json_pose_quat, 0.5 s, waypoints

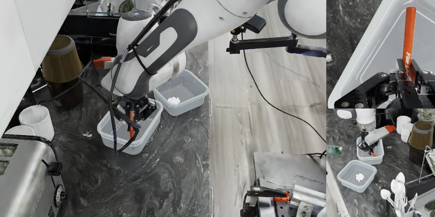R 550 -240 25, 9 3 -100, -97 -22 -9, 12. Camera 384 507 779, 7 -74 -67, -100 -10 -1
{"arm": {"position": [0.550, -0.240, 0.025], "rotation": [0.039, -0.781, 0.622, -0.027], "gripper": 0.012}}

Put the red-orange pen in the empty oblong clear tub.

{"arm": {"gripper": 0.032}}
